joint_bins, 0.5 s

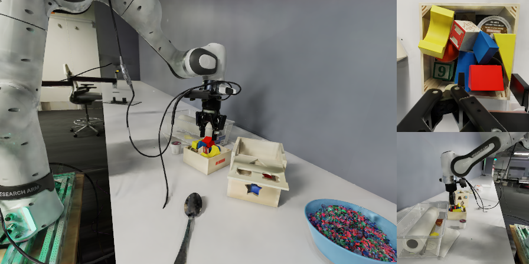R joints 9 13 -4 -112 -8 119 -10, 572 21 95, -11 -14 -98, -34 94 -9, 58. Camera 211 -623 360, 42 85 -32, 90 -42 5

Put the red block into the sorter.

128 128 128 128 128 129 128 157
